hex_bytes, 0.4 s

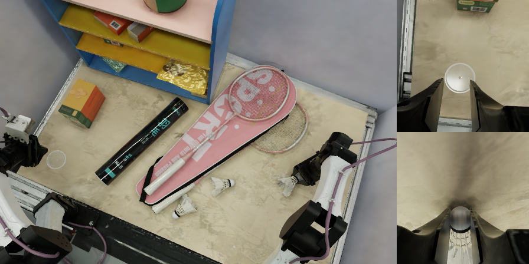R 349 1034 156, -2 100 -2, 49 -1 -87, 22. L -503 912 233, 21 71 67, 96 -1 -29, 32. Camera 1047, 0 95 30, 100 0 0

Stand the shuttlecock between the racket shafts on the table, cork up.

8117FB7E28067FC7FCFFF800800800800800800A06
